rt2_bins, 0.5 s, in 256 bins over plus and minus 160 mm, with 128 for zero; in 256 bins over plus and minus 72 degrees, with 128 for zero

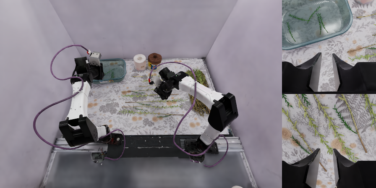R 284 -52 118, 16 34 -93, 91 -41 1, 26. L 358 363 236, 83 -8 -55, -11 -99 -2, 22. Camera -145 41 850, 51 7 -86, 9 -100 -3

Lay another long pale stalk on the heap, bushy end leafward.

0 80 207 111 129 128 158 184 127 128 128 128 128 128 191
